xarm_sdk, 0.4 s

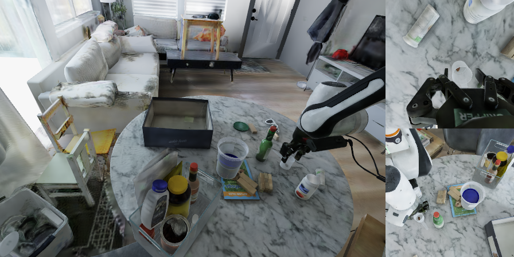R 451 -228 51, -1 1 -100, 43 90 0, 66. Camera 339 478 607, 57 -55 -61, -65 -75 8
arm.set_servo_cartesian([451.2, -228.2, 51.1, 179.9, -0.6, 154.4])
arm.set_gripper_position(637)

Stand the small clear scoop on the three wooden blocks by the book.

arm.set_servo_cartesian([459.3, -231.8, 36.7, 179.8, 0.0, 154.4])
arm.set_gripper_position(640)
